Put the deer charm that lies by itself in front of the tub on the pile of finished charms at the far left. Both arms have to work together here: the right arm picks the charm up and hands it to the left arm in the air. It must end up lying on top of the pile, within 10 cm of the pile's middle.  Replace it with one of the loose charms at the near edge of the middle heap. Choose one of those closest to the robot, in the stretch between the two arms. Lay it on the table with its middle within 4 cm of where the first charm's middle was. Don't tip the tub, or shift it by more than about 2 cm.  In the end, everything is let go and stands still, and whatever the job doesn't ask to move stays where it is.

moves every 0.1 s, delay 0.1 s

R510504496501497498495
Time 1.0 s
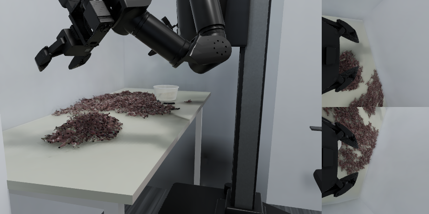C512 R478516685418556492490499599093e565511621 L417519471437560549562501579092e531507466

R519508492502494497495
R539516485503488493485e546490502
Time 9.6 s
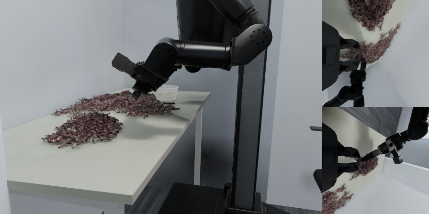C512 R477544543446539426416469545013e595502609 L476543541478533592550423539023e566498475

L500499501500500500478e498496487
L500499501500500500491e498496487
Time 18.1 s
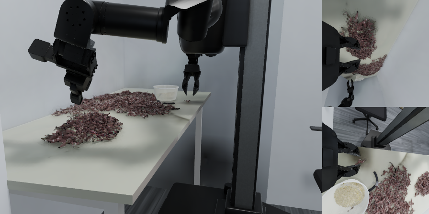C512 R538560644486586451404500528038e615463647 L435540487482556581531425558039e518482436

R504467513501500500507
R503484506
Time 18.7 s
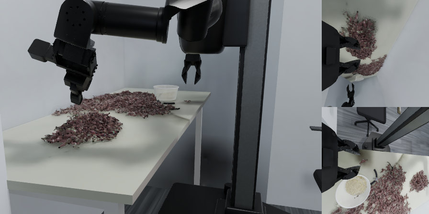C512 R539551647486587452404500528044e617459646 L435540487482556581531425558039e518482436

hold
hold
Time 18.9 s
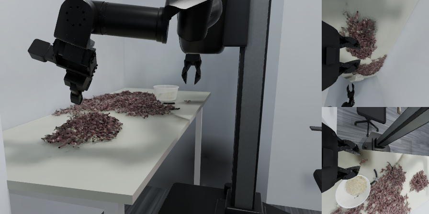C512 R539551647486587452404500528044e617459646 L435540487482556581531425558039e518482436

hold
hold
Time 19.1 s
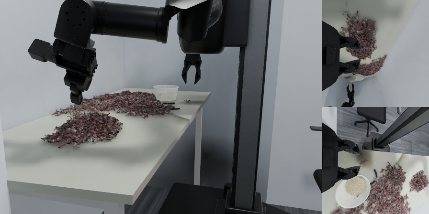C512 R539551647486587452404500528044e617459646 L435540487482556581531425558039e518482436

hold
hold
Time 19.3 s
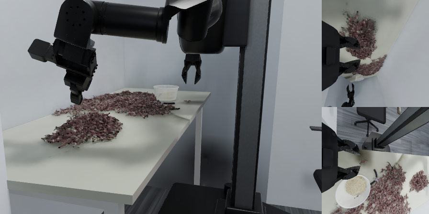C512 R539551647486587452404500528044e617459646 L435540487482556581531425558039e518482436

hold
hold
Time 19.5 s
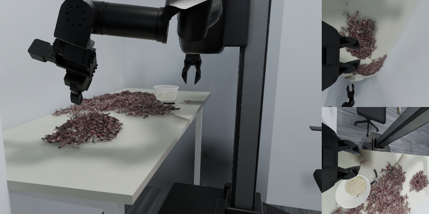C512 R539551647486587452404500528044e617459646 L435540487482556581531425558039e518482436

hold
hold
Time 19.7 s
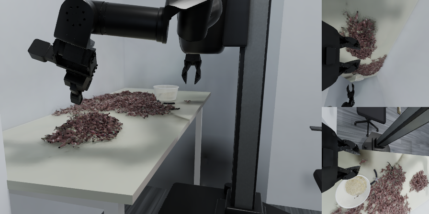C512 R539551647486587452404500528044e617459646 L435540487482556581531425558039e518482436

done
